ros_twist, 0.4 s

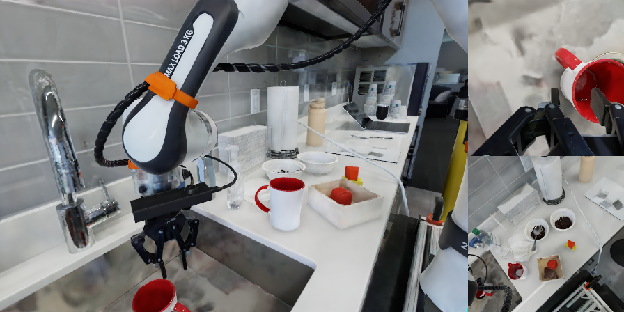R 454 272 -13, -22 8 -97, 31 95 0, 35. Camera 97 456 353, 65 -70 -31, -74 -67 -4

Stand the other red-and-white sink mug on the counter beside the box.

twist: {linear: {x: 0.000, y: -0.001, z: 0.002}, angular: {x: 0.00, y: 0.00, z: 0.00}}
gripper: {position: 0.035}
